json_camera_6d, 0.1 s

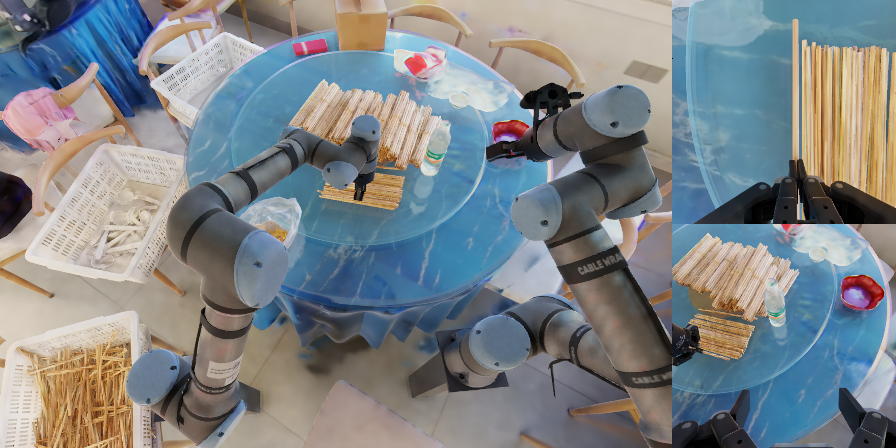R 397 -155 826, -4 3 100, 100 -6 5, 88. L 78 -89 1163, 1 49 87, 22 -85 48, 5. Camera 1063, -2 -50 -87
{"right": {"position": [0.397, -0.155, 0.826], "rotation": [-0.060, -0.998, 0.028, 0.997, -0.059, 0.046], "gripper": 0.088}, "left": {"position": [0.078, -0.089, 1.163], "rotation": [-0.976, -0.183, 0.116, 0.216, -0.852, 0.477], "gripper": 0.005}}

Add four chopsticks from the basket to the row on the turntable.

{"right": {"position": [0.397, -0.155, 0.826], "rotation": [-0.060, -0.998, 0.028, 0.997, -0.059, 0.046], "gripper": 0.088}, "left": {"position": [0.079, -0.087, 1.164], "rotation": [-0.976, -0.183, 0.116, 0.216, -0.850, 0.480], "gripper": 0.000}}
